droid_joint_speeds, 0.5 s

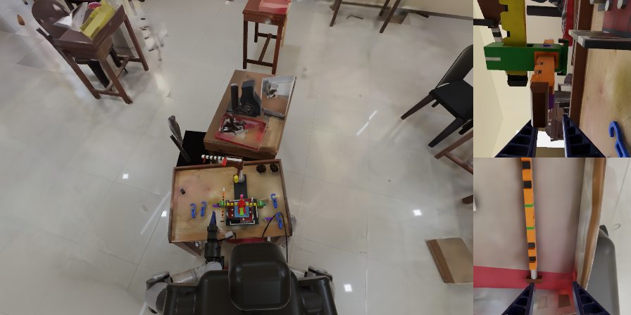R joints -16 -23 67 -89 -15 68 -12, 126 -81 -152, 5 2 -100, -17 -98 -3, 36. L joints -16 36 -72 -91 -84 71 53, 401 152 109, 100 -9 0, 0 -7 -100, 24. Camera 51 19 1338, 50 -1 -87, -4 -100 -2

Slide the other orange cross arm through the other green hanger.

[-0.07, 0.13, -0.02, 0.20, -0.06, -0.01, -0.04, 0.66, 0.00, 0.00, 0.00, 0.00, 0.00, 0.00, 0.00, 0.76]
